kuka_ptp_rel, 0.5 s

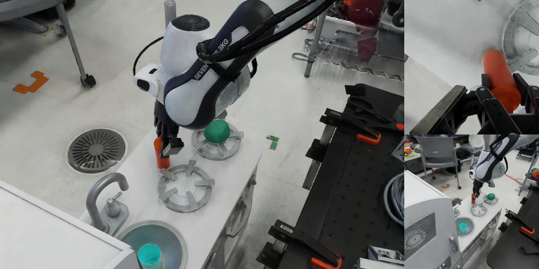R joints -17 77 13 -79 -8 162 -54, 688 -28 78, 15 15 -98, -75 67 -1, 34. Camera 309 438 820, 33 -56 -76, -86 -50 0

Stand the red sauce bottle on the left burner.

PTP_REL {A1 0.45, A2 -8.53, A3 -0.94, A4 -16.50, A5 0.20, A6 8.11, A7 2.23}
GRIP(0.4)
